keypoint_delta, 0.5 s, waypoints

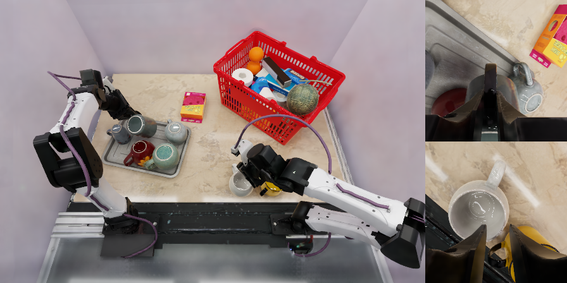R 137 734 267, -36 82 44, 70 -7 71, 30. L -324 708 516, 21 84 51, 81 -44 39, 14. Camera 855, 0 88 48, 100 0 0

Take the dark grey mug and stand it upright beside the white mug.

R508502508415414497407429516 L504470445580426506613429527
